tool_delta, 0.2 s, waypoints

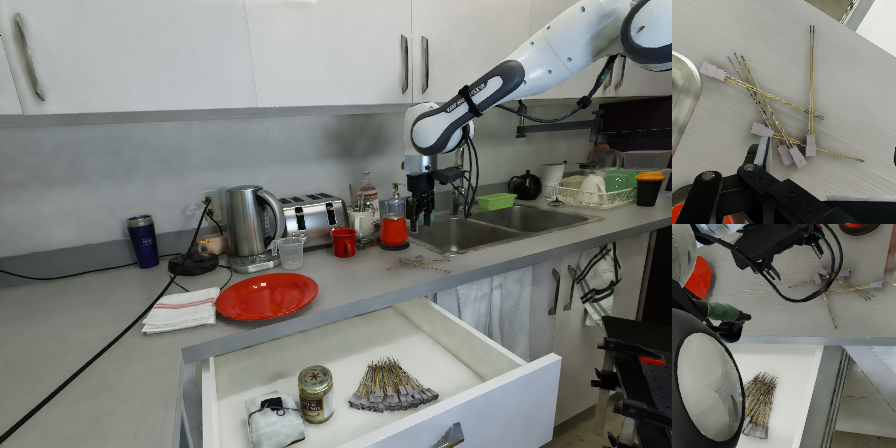R 230 262 909, 1 100 -1, -62 0 -79, 89. Camera 383, -2 24 97, 100 7 0

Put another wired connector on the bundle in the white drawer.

R488497506500500499501
